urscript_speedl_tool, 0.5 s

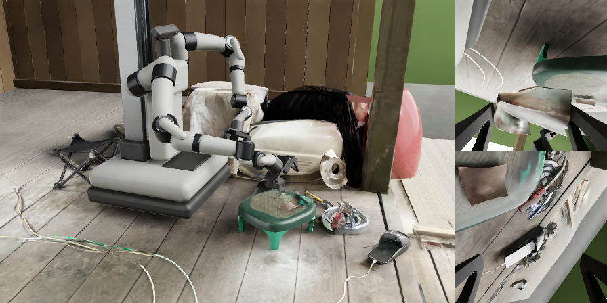R 230 659 1492, 63 71 31, 51 -69 52, 89. L 31 654 1788, -9 76 -64, 94 28 20, 66. Camera 912, 0 34 94, 100 0 0

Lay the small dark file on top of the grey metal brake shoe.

speedl(in_tool([0.113, 0.013, 0.113, 0.25, 0.16, -0.70]), a=5) # right
rq_move(2) # right
speedl(in_tool([0.000, 0.000, 0.000, 0.00, 0.00, 0.00]), a=5) # left
rq_move(113) # left
